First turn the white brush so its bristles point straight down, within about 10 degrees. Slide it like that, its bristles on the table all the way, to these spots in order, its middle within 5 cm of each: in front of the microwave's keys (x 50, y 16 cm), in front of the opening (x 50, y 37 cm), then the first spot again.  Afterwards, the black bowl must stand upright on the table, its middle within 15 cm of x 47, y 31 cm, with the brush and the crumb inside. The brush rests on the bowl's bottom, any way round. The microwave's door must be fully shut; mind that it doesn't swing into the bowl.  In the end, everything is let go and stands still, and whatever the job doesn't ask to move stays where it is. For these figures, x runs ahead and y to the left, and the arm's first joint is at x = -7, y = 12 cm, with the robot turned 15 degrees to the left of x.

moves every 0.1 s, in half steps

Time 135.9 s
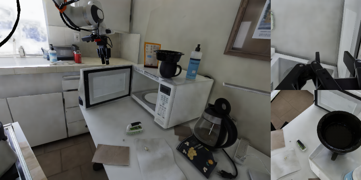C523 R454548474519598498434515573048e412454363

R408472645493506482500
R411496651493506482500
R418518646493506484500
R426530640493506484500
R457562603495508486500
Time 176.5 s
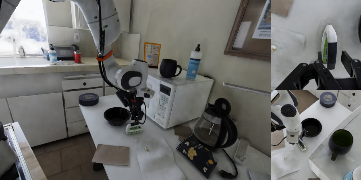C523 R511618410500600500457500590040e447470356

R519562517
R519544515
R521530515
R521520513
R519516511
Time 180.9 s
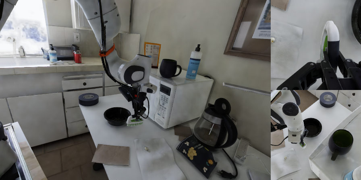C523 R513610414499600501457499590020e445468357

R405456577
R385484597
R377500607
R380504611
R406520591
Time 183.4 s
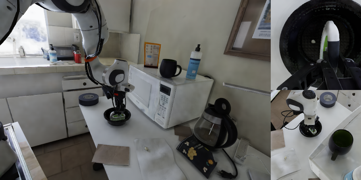C523 R485624440499600501457499590020e439475372

R498496496
R498496496
R498496496
R498496496
R498496496
R498496496
R498496496500500500540
R498496496500500500540
R498472496500500500540
R498446496500500502540
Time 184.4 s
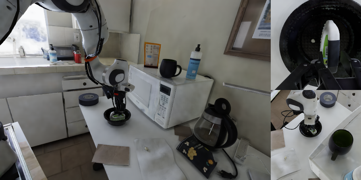C523 R485623440500600501457499590041e438474371

R491406491500500502540
R481376485498500502540
R468362476498500504532
R456362471498500506523
R456392469498500506515
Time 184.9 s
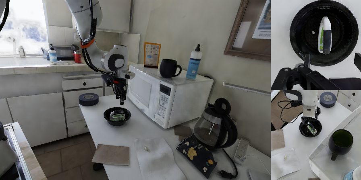C523 R485602440502600501457500590084e432463364

R460422471500500506506
R470460476500500506500
R477484482501500508500
R483498487499498508500
R485502491501498508500
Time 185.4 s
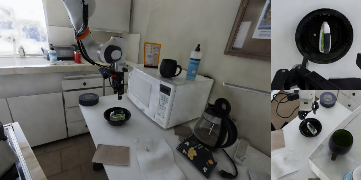C523 R482594437502600501458500591087e426458359

R488502495500498506500
R490500497500498506500
R492500497
R496498498
hold
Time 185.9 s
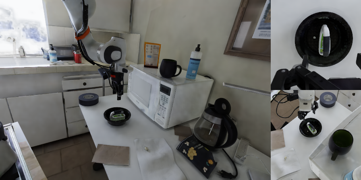C523 R480595437499600501457499590087e427457359

hold
hold
hold
hold
hold
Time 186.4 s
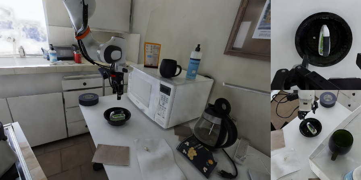C523 R480594437499600501457499590087e427457359

hold
hold
hold
hold
hold
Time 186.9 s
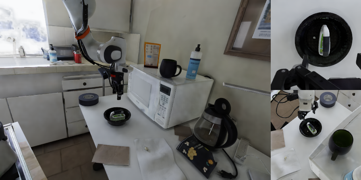C523 R480594437499600501457499590087e427457359

hold
hold
hold
hold
hold
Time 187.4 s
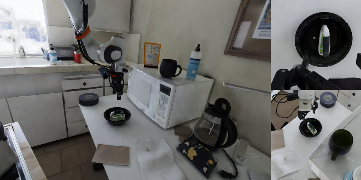C523 R480594437499600501457499590087e427457359

done
